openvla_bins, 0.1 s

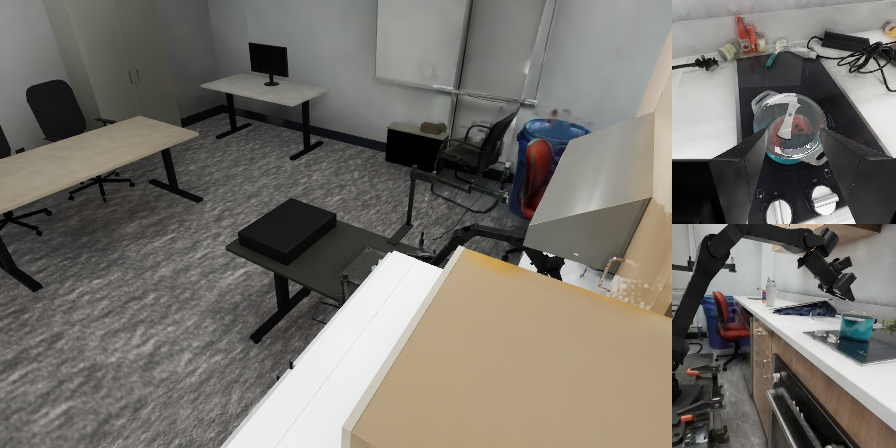R 901 255 1687, 53 83 -14, -74 37 -56, 50. Camera 1473, 0 -84 -55

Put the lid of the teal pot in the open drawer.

132 135 127 128 128 128 150
